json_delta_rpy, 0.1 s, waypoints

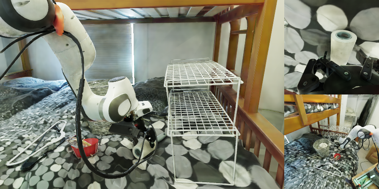R 686 122 29, 34 -5 -94, -29 95 -15, 88. Camera 221 -485 507, 57 77 -30, 80 -60 -1

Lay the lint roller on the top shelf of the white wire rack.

{"arm": {"position": {"x": 7.7, "y": -1.6, "z": -17.1}, "rotation": {"roll": 0.2, "pitch": 1.0, "yaw": -0.8}}}
